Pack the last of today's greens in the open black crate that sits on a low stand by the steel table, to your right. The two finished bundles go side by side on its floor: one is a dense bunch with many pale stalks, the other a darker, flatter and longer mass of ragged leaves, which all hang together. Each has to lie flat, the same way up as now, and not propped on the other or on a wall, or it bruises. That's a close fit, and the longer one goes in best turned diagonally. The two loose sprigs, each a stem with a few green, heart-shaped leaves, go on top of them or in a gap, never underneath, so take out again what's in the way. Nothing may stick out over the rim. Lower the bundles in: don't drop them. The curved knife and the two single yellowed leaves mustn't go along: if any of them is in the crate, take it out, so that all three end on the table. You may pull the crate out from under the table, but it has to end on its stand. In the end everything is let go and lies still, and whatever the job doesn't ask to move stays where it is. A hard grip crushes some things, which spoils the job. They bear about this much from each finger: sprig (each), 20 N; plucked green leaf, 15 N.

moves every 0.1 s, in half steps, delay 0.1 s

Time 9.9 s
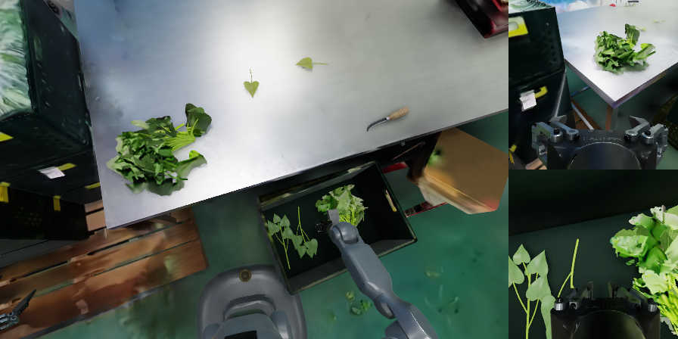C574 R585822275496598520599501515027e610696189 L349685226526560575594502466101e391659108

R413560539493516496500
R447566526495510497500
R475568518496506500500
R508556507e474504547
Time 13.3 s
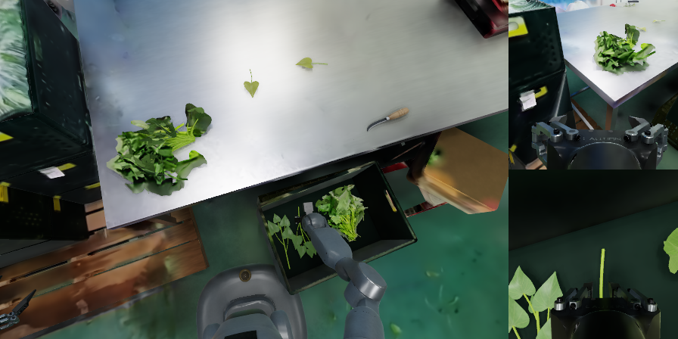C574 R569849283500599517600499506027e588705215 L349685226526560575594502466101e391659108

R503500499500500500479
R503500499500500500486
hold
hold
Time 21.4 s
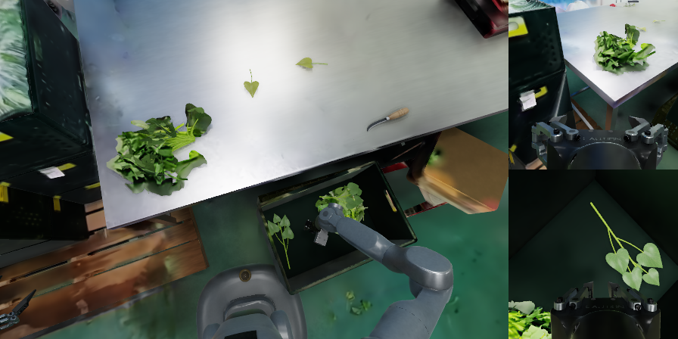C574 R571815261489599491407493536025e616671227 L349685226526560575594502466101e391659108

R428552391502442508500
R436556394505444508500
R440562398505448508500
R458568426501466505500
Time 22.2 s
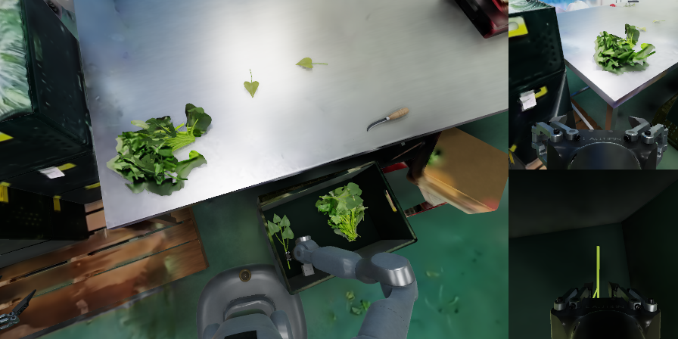C574 R552840233487599490403486482025e605688224 L349685226526560575594502466101e391659108

R501508503
R501500505
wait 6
R499504502
R500508504
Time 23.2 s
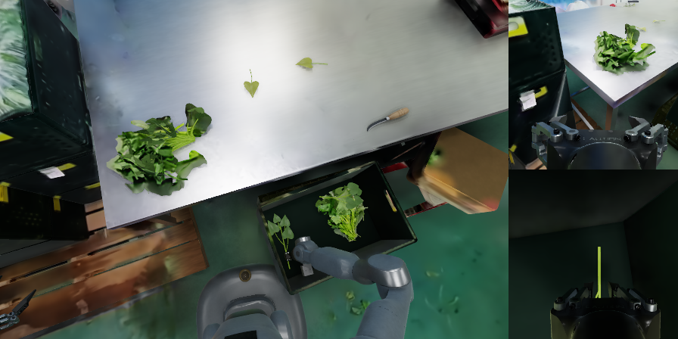C574 R553841233488599490403486482025e603690223 L349685226526560575594502466101e391659108

R498510503
R498510499
R498512496
R499512495
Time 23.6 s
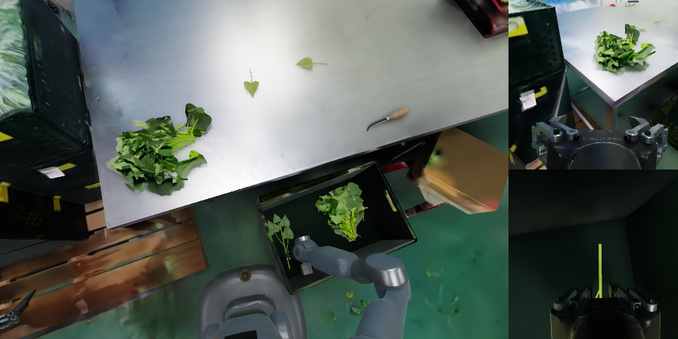C574 R552843234487599490403486483025e602691224 L349685226526560575594502466101e391659108

R499512495
R499512495
R499512495
R499512495
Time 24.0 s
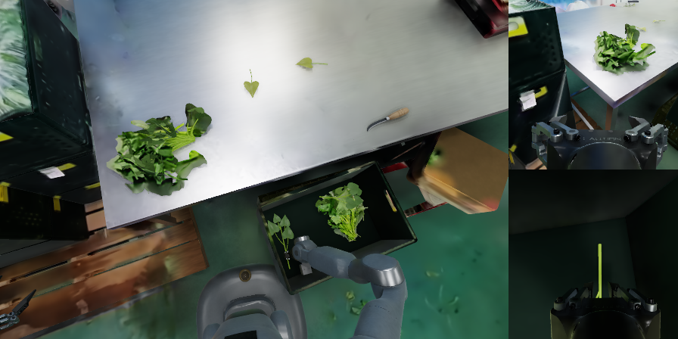C574 R552845234487599490403486483025e600693223 L349685226526560575594502466101e391659108

R501514494
R499512495
R500510496
R500508496
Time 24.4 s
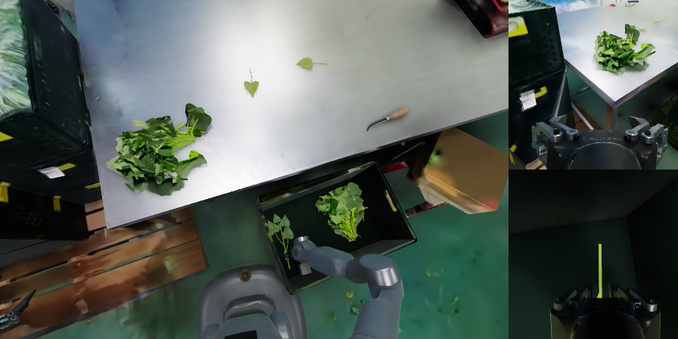C574 R552847234487599490403486483025e599694223 L349685226526560575594502466101e391659108

R501508494
R500508496
R500506496
R500500500
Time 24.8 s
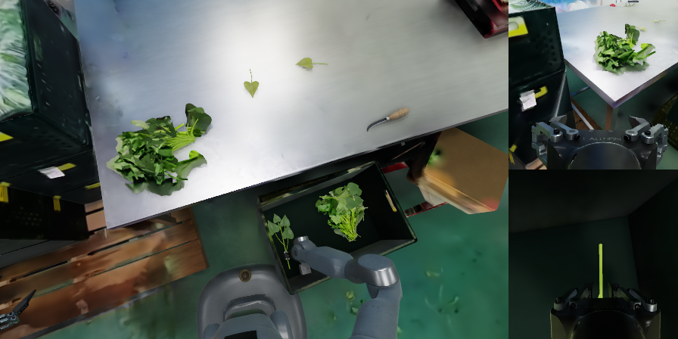C574 R552848234487599490403486483025e598694223 L349685226526560575594502466101e391659108

hold
R500498500
hold
R500498500500500500480
R501500498500500500480
R501500498500500500486
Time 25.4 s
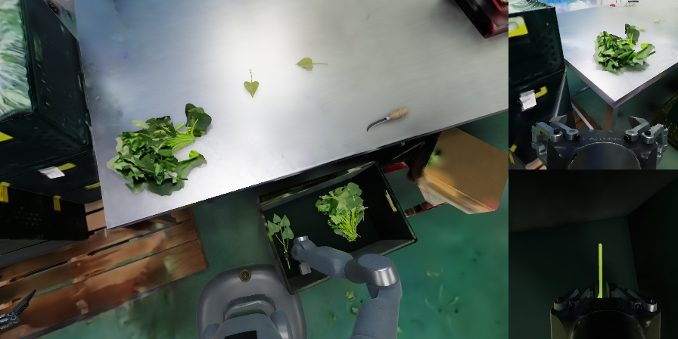C574 R552848234487599490403486483013e598694223 L349685226526560575594502466101e391659108

hold
hold
hold
hold
R501484498
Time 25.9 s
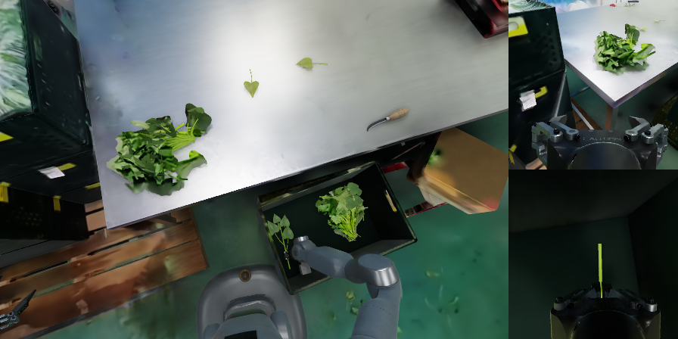C574 R552848234487599490403486482004e599694223 L349685226526560575594502466101e391659108

R500468500
R496450502
R492440502
R490442501
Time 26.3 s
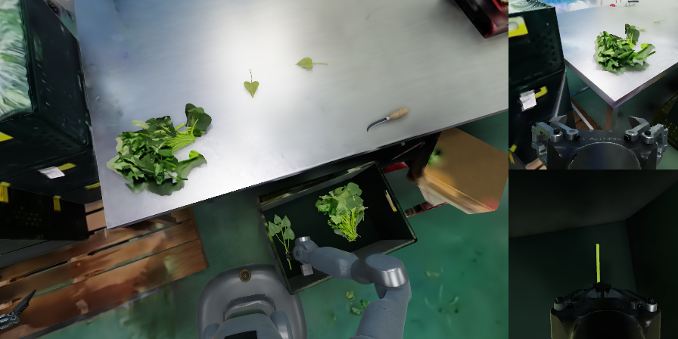C574 R553841233488599490402486483002e603690223 L349685226526560575594502466101e391659108

R490448501
R500500500500500500500
R500500500
R502496497
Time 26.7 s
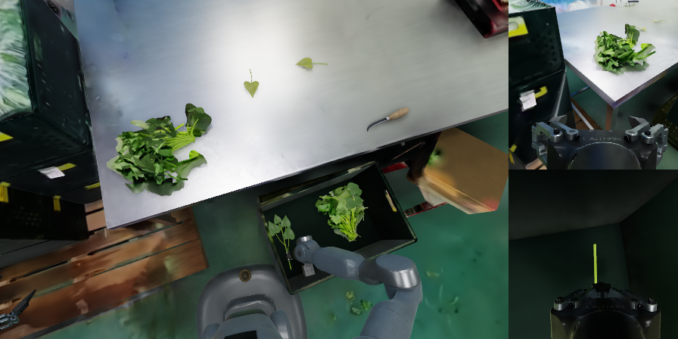C574 R553835234488599490402486483002e608686223 L349685226526560575594502466101e391659108

R498492499
R496498502
hold
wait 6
R499504502500498496523
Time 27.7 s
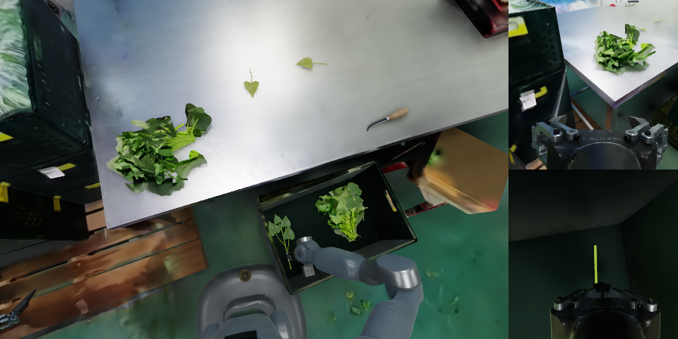C574 R553835233488599490402487483002e607686223 L349685226526560575594502466101e391659108

R501510503499496490523
R498512503497496489517
R502510504500498493500
R503510502
